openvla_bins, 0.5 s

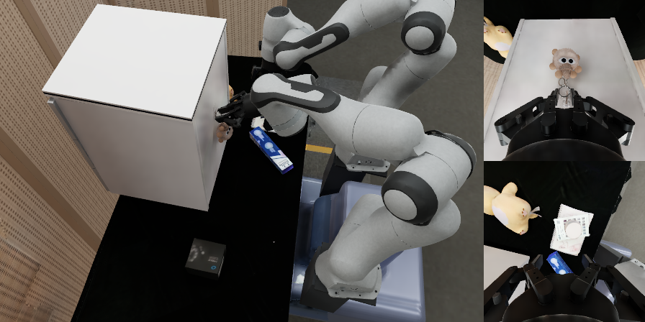R 107 -292 1484, -3 57 82, 100 -3 6, 85. L -62 -148 1210, -80 16 58, -21 83 -51, 26. Camera 1317, 0 -52 -85

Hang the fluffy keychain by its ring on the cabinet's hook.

128 128 128 128 128 128 255 128 128 128 128 128 128 49
